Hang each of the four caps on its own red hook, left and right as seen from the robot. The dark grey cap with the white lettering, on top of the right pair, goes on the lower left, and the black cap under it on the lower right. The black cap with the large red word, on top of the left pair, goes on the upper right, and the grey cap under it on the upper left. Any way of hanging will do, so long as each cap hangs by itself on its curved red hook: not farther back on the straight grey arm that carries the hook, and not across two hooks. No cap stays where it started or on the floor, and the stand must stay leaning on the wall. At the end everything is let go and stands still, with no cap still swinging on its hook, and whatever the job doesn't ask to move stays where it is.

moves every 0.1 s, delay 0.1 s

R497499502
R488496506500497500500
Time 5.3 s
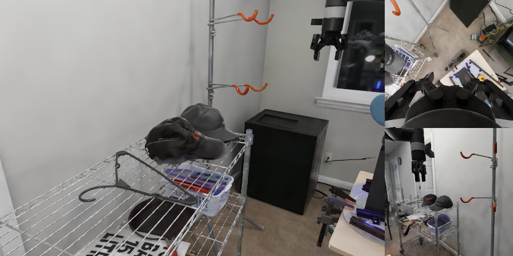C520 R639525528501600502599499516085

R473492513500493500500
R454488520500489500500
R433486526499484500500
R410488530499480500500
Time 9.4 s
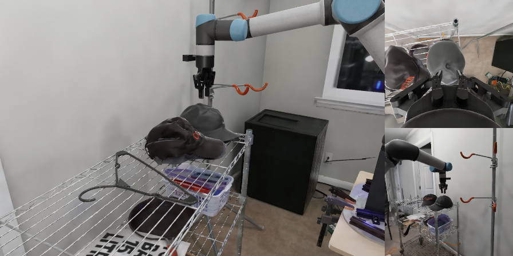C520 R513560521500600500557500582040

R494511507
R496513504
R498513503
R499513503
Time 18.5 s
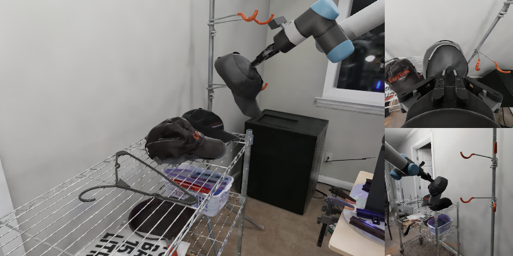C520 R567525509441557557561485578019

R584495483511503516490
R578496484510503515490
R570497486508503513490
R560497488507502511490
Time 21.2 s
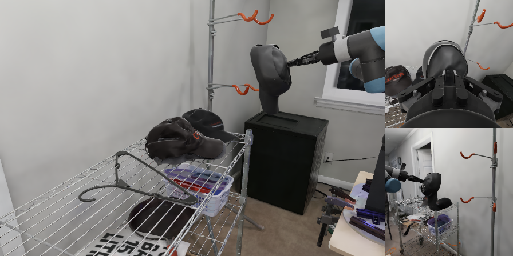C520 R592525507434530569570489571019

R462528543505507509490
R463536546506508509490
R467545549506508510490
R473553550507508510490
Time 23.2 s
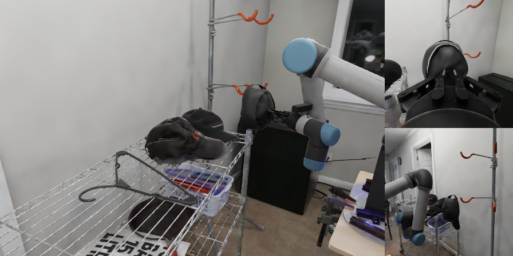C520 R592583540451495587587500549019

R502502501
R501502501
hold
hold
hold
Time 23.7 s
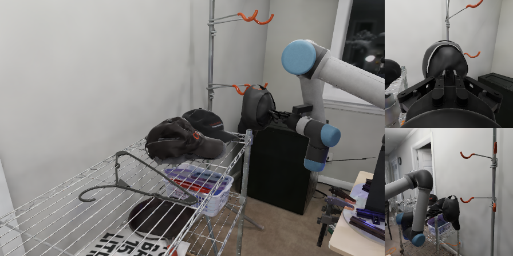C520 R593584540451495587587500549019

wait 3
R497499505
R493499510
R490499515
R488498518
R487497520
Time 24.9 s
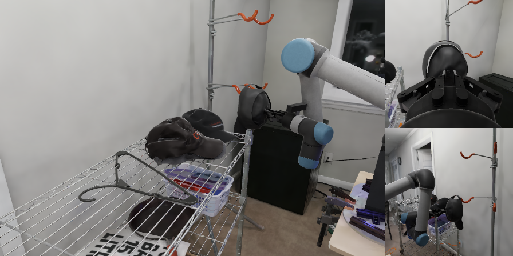C520 R589584547451495587587499549019

R487496520
R486496521
R486496521
R486496521
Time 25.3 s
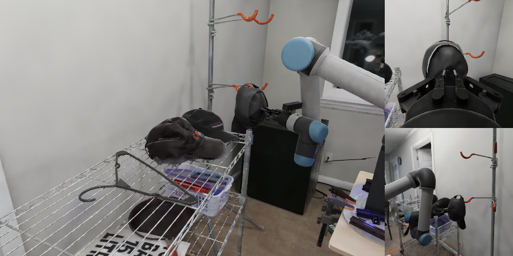C520 R586584552451495587587499549019

R488497519
R488498519
R488499519
R490499516
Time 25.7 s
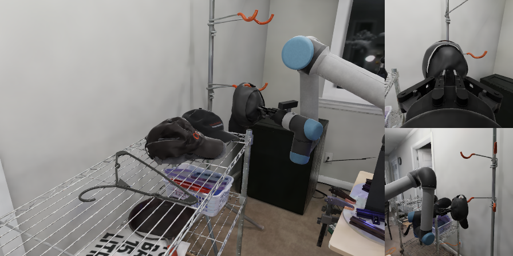C520 R583584557451495587587499549019

R492504513
R494508509
R496513507
R497516505
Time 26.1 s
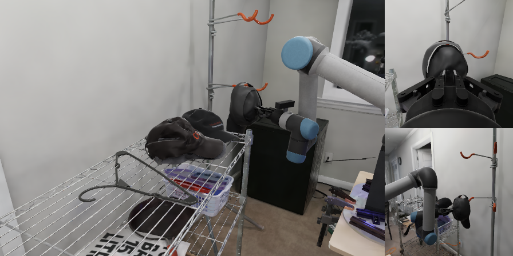C520 R581585560451495587587499549019

R498517504
R498515502
R498514503
R498513503
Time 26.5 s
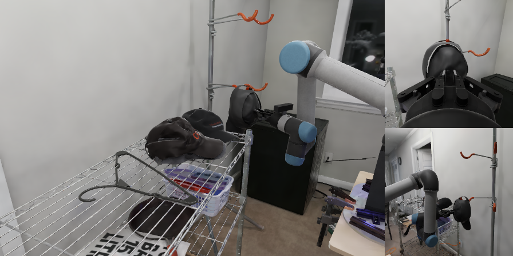C520 R581589561451495587587499549019

R498512503
R498511503
R498510503
R498509503
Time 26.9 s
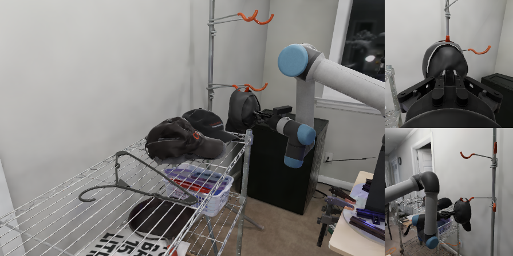C520 R580591561451495587587499549019

R499507503
R499506503
R498505503
R498505503
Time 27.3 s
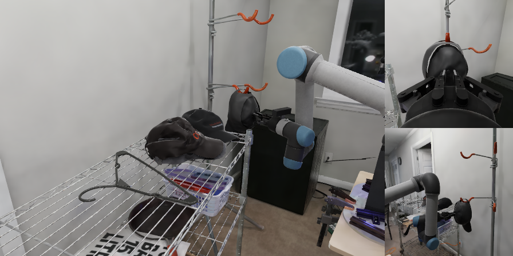C520 R580593562451495587587499549019

R498505503
R498505503
R499505503
R499504502
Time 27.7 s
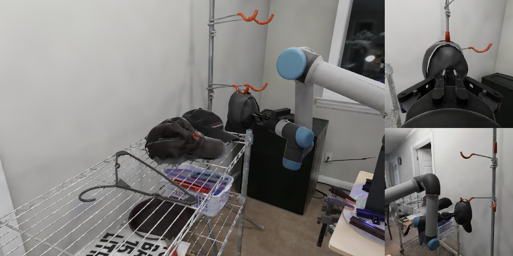C520 R579594563451495587587499549019

R499504502
R498504502
R498504502
R498504502
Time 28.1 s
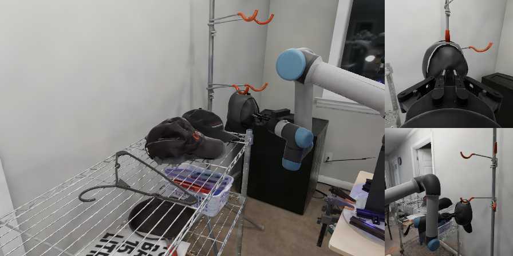C520 R579595563451495587587499549019

R499504502
R499504503
R499504503
R499504503
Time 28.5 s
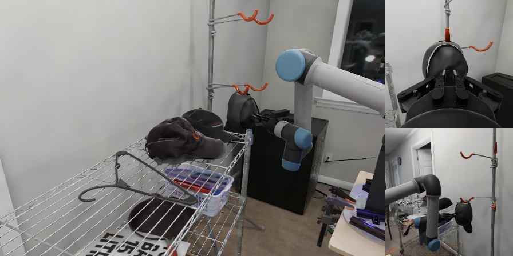C520 R579596564451495587587499549019

R499503502
R499502501
R499502501
hold
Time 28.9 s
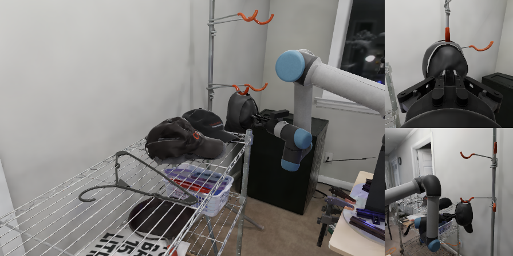C520 R579597564451495587587500549019

hold
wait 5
R501500500500501500529
R501499500500501500529
R500499499500501500529
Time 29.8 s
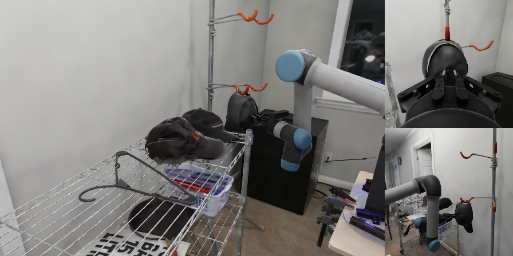C520 R579597565451495587587500549019

R500499499500500500529
R499499499500500500523
R499499499500500500508
hold
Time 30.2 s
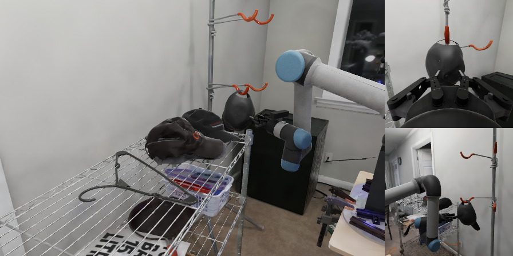C520 R579597564452495587588500548048

hold
hold
hold
hold
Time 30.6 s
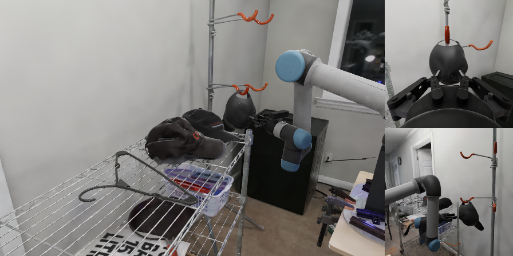C520 R579597564452495587588500548048

hold
hold
hold
hold
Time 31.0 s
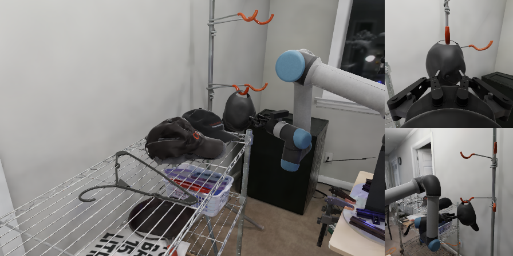C520 R579597564452495587588500548048

hold
hold
hold
hold
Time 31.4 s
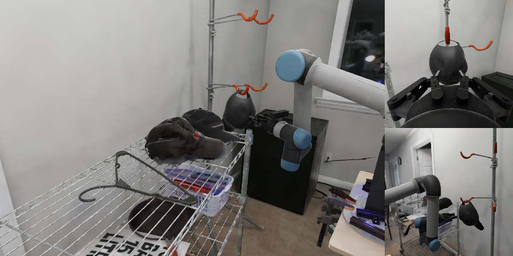C520 R579597564452495587588500548048

R498497497
R491488490498499500500
R483475476495498498500
R475459458492497497500
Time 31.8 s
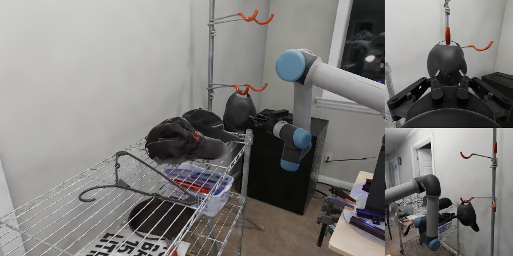C520 R577595563451496587587500549048

R470443438489497495500
R472430417488496493500
R481419398488496490500
R490435416491497492500
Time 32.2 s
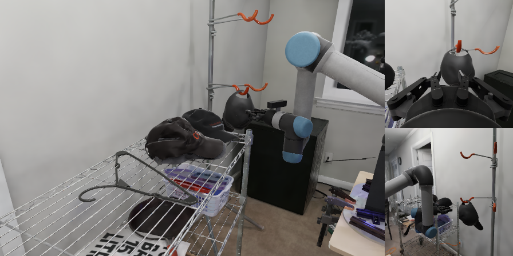C520 R569581548449506586586501551048

R504432406492496490500
R520430398493496489500
R521445418495497491500
R535441411496497490500
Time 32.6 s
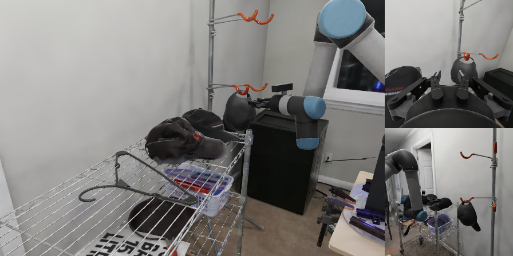C520 R570564525447516583584498554048

R550441410498497489500
R564439408500496489500
R555453429500497491500
R560457436502497492500
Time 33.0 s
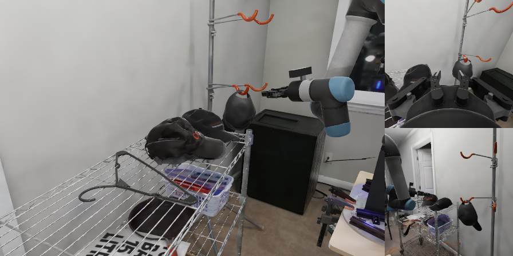C520 R580550503446522581582492556048

R560463447503497493500
R557468455503497493500
R547476466503498495500
R533484478502499496500
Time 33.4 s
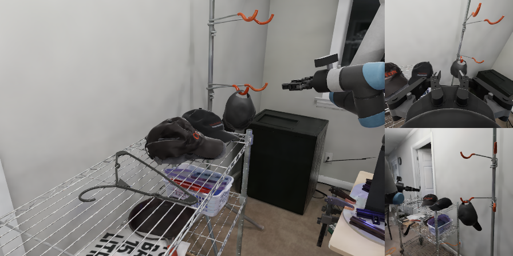C520 R593541491446524581580486558048

R520492487
R511496494
R506499497
R503500499
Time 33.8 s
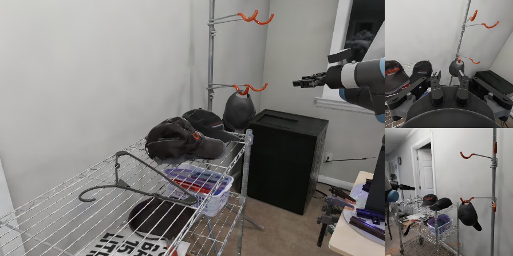C520 R598539488446524581580484558048

hold
hold
hold
hold
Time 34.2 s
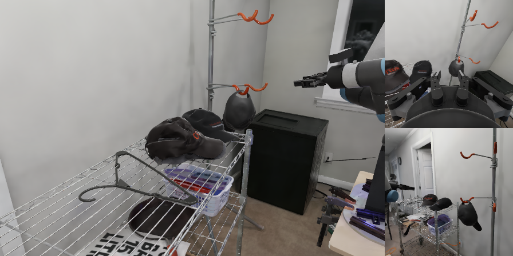C520 R598539487446524581580484558048

hold
R497501500
R491502500499499499500
R481505499499498497500
R468509499498498494500
R454513500497497492500
R442517501496496489500
R430521502495496487500
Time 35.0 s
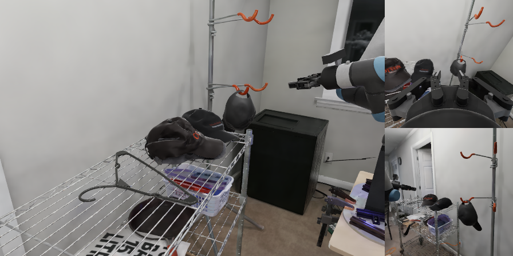C520 R590541487446528579578481560048

R421524504493495485500
R414527507491495483500
R410530510490495481500
R407532513488495480500
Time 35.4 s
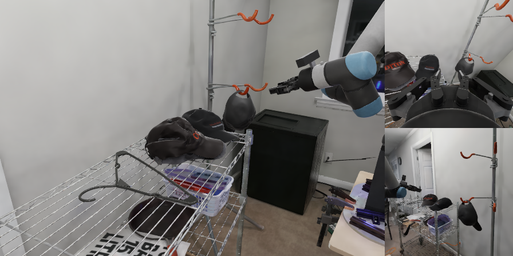C520 R572547489447540575572475565048

R407533516486496479500
R408534520484496478500
R412533523482497478500
R417532526480497478500
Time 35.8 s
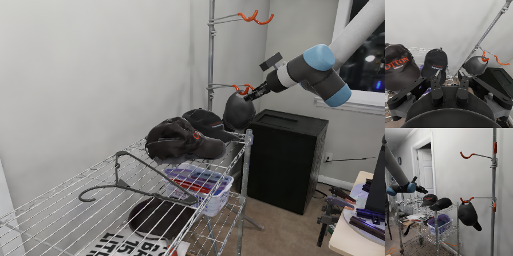C520 R549555493453557567565471571048

R423530529479498478500
R431527531477499478500
R439524532476500478500
R447520532475501479500
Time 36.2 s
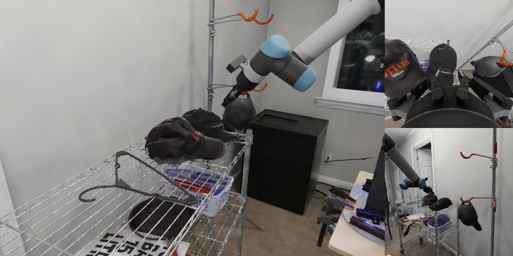C520 R531562500464576554558473577048

R455515532475502480500
R463510531475503481500
R471505529475504483500
R477501528475505484500
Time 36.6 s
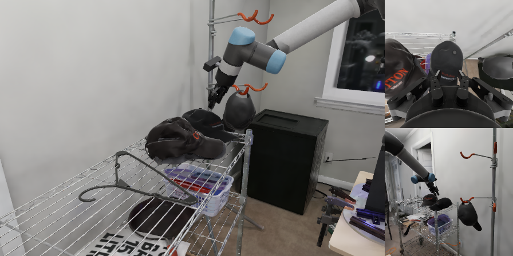C520 R521565507478590537556481581048

R483497525476506485500
R488494523477506487500
R492492521478507488500
R495491518480506490500
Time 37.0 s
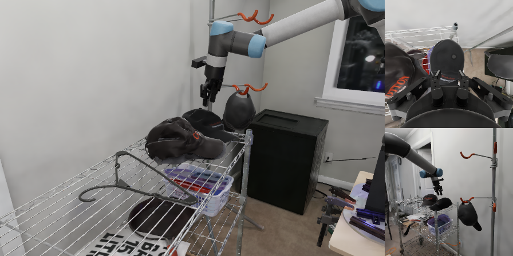C520 R517564513491598519558490581048

R497490516482506491500
R498490513485505493500
R499492511488505494500
R499494508492504496500
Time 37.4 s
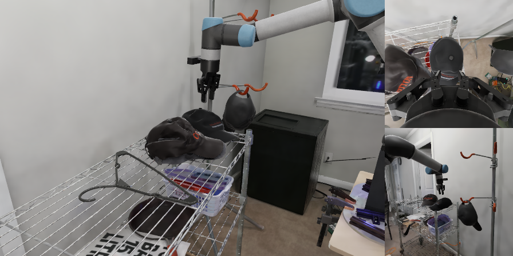C520 R517562516498600505561498579048

R499496506495502497500
R499498505497501499500
R499500504
R499501503
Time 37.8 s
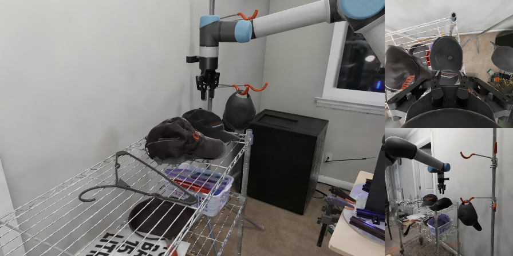C520 R517561517500600501562500578048

R499501502
R499501502
hold
hold
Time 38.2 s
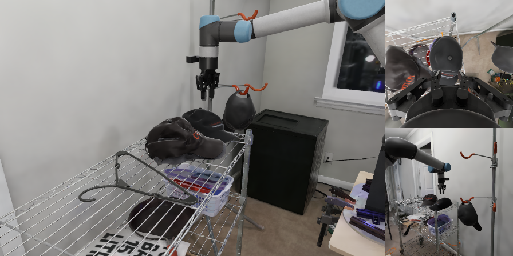C520 R517561517500600500562500578048

hold
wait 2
R496503503500501500492
R492507506500501500492
R489510508500501500492
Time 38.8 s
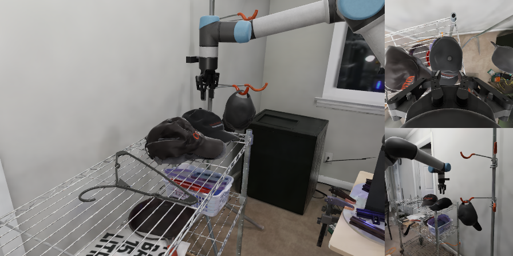C520 R516561518500600500562500578048

R487512510
R486514511
R485514512
R485514512
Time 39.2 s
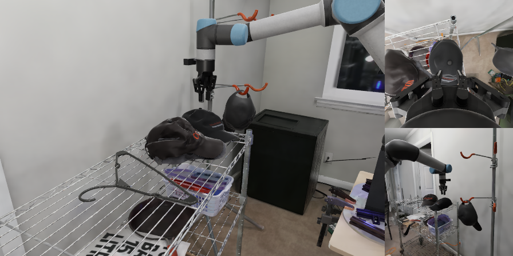C520 R513564520500600500563500578040

R486513511
R489510509
R493511506
R496512503
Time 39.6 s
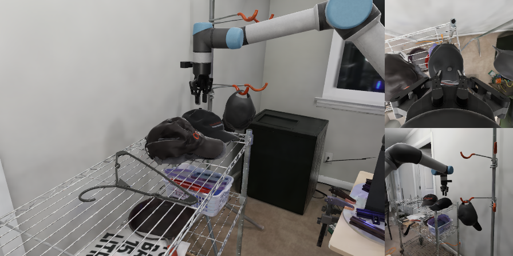C520 R510567523500600500563500578040

R498513502
R499513501
R500513500
R501513500
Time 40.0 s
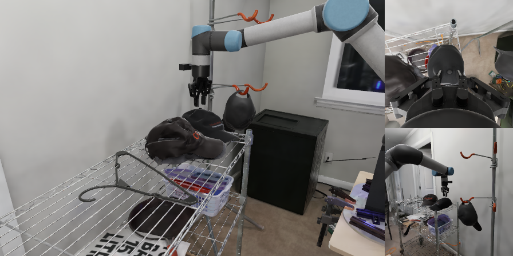C520 R509570524500600500563500578040

R501512499
R501511499
R501510499
R501510499
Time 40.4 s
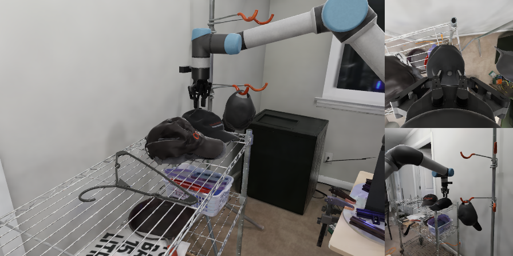C520 R509572524500600500563500578040

R501509499
R502509499
R502508499
R502508499
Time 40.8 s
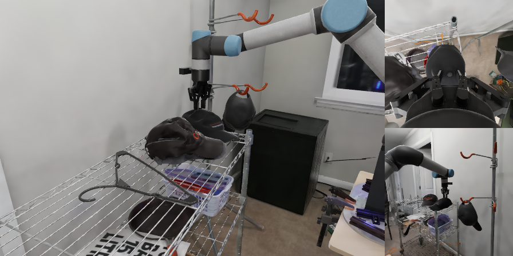C520 R509574524499600500563500578040

R501507499
R501507499
R501507499
R502507499
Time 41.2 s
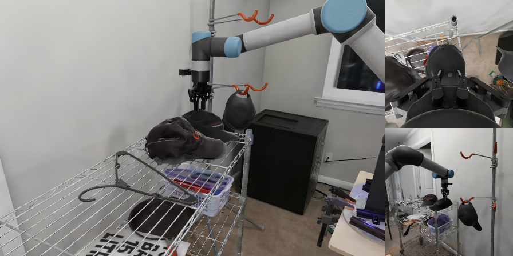C520 R509575524499600500563500578040

R502507499
R502507499
R502506499
R502507499
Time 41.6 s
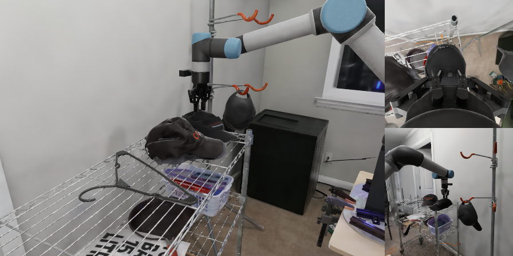C520 R509576524499600500563500578040

R502507499
R502507499
R502506499
R501505499500501499460
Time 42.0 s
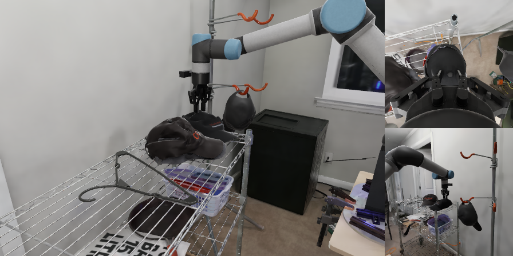C520 R509577524499600500563500578040

R501504499500501499460
R501503499500501499460
R501502499
R501501500500500500473
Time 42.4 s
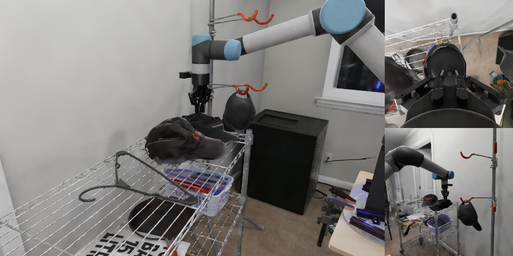C520 R509578524500600500564500577019

R501500500500500500481
R500500500500500500481
R500500500500500500481
R500499500
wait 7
R500487500
R501455501
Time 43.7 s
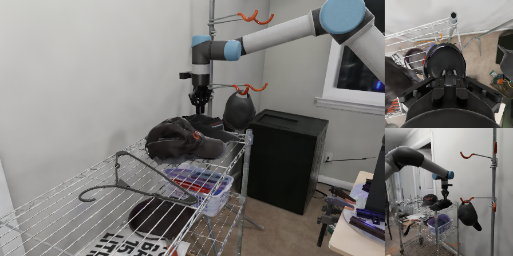C520 R510578524500600500564500577019

R504415500
R510379499
R509394499
R515389497
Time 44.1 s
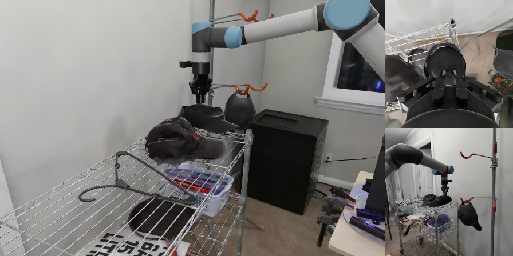C520 R511559523501600500564500577019

R515407497
R512431498
R509454499
R505473500
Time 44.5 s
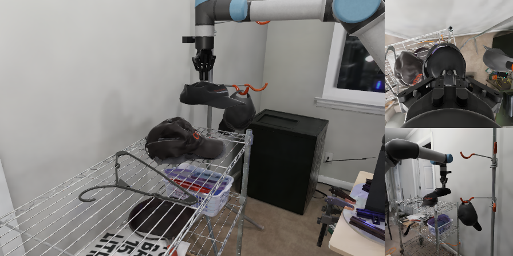C520 R514539522501600500564500577019

R502485501
R501491501
R500494502
R500495502
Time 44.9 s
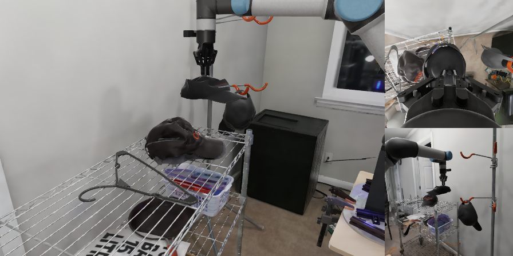C520 R514536522501600500564500577019

R500497501
hold
hold
hold
